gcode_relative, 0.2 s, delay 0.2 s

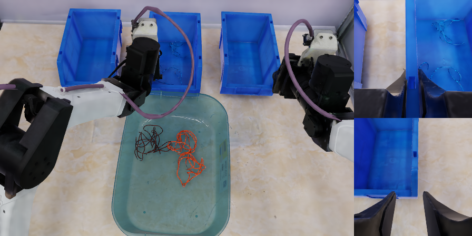R 452 -283 144, 93 2 -36, 0 -100 -6, 40. L 543 62 81, 93 -6 -36, -5 -100 3, 10. Camera -3 4 725, 49 -3 -87, 0 -100 3

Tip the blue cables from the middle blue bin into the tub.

T1 G91 G1 X0.1 Y0.0 Z-0.3 A0.0 B0.0 C0.0 S40.0
T2 G91 G1 X-0.1 Y0.0 Z21.6 A0.0 B0.0 C0.0 S0.0
